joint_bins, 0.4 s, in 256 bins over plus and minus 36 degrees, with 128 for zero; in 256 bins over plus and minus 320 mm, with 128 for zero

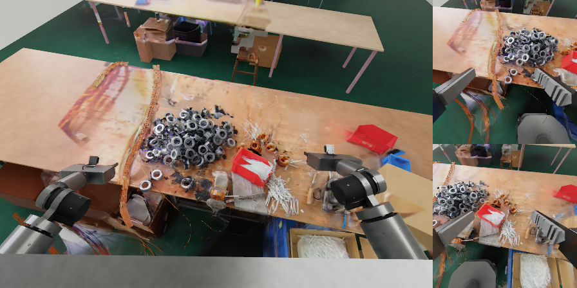R joints 110 -90 72 83 -10 -57 -157, 542 -421 565, 75 0 -67, -1 -100 -2, 78. L joints -81 -91 107 -97 22 42 -24, 514 420 494, 75 -1 -66, -1 -100 0, 78. Torso joints 423. Base. Camera 80 -2 1222, 60 -3 -80, 1 -100 4

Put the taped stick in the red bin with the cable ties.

128 128 128 128 128 128 128 252 128 128 128 128 128 128 128 254 128 135 125 130
